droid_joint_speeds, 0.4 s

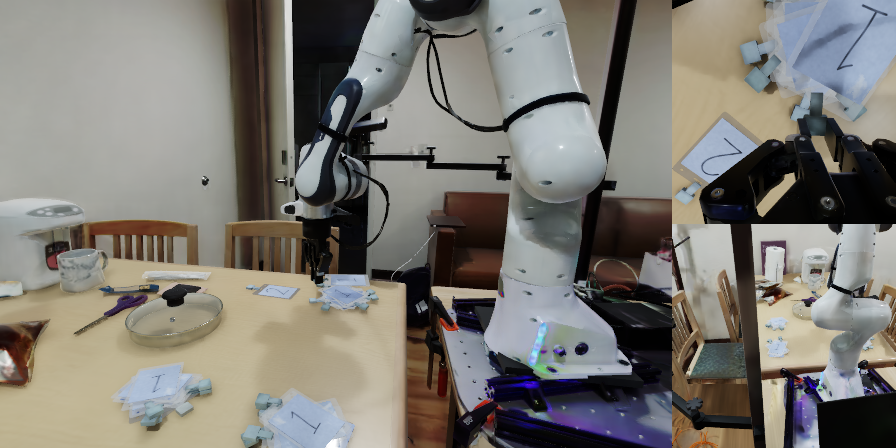R joints -16 18 -9 -139 8 159 -68, 440 -217 72, 1 -1 -100, -61 79 -2, 20. Camera 257 609 417, 16 -96 -23, -99 -16 1

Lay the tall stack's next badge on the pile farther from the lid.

[-0.03, 0.06, 0.04, 0.01, 0.02, 0.05, -0.02, 1.00]
